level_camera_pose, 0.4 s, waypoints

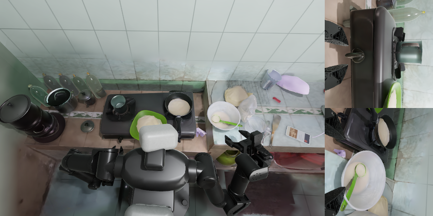R 424 1008 372, -28 57 77, 94 1 33, 92. L -339 1286 357, 6 26 96, 100 0 -6, 38. Camera 1395, 0 88 48, 100 0 0
R606752343472557577594501533092 L415822339506526596600500494038

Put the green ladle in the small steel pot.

R610754344479547586598506521076
